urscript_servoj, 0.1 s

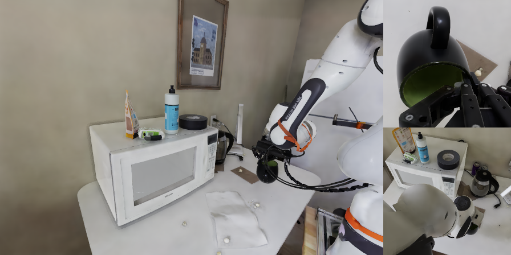R joints -58 -3 17 -162 -14 179 49, 351 -281 147, 23 -22 -95, 95 26 17, 7. Camera 193 550 544, 57 -77 -28, -79 -61 4
servoj([-1.0196, -0.0507, 0.3043, -2.8256, -0.2501, 3.1224, 0.8515])
rq_move(236)

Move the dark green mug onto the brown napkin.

servoj([-1.1020, -0.0240, 0.3375, -2.7738, -0.4248, 3.0953, 1.0693])
rq_move(255)
